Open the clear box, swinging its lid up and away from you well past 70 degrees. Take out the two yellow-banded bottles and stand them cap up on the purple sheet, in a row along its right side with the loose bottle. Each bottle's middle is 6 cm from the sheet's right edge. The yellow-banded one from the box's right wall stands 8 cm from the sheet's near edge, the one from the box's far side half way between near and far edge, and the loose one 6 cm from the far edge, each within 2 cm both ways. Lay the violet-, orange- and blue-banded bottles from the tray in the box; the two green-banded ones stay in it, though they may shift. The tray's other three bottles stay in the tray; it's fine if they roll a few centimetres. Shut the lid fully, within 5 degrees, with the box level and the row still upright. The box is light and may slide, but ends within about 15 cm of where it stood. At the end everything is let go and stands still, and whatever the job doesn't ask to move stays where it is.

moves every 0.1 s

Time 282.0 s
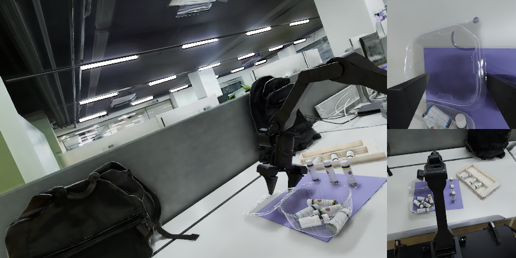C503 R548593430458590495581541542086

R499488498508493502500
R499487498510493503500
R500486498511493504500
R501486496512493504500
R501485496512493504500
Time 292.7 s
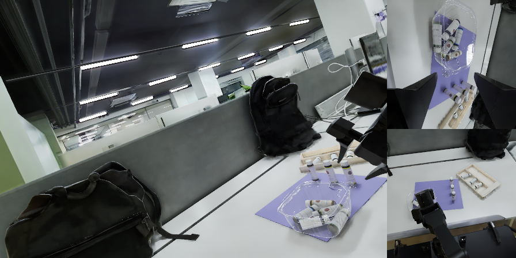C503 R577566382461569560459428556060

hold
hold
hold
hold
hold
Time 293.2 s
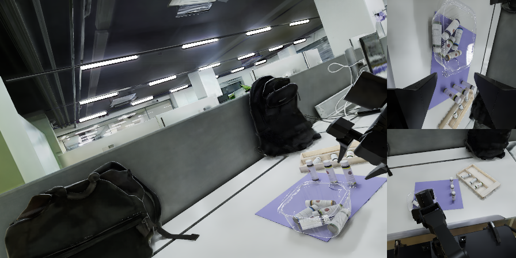C503 R577566382461569560459428556060

hold
hold
hold
hold
hold
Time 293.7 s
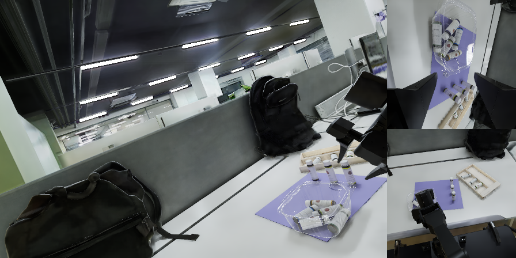C503 R577566382461569560459428556060

hold
hold
hold
hold
hold
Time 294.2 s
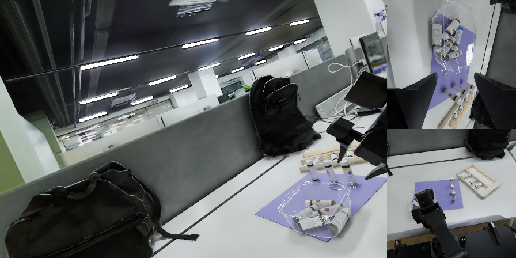C503 R577566382461569560459428556060

done
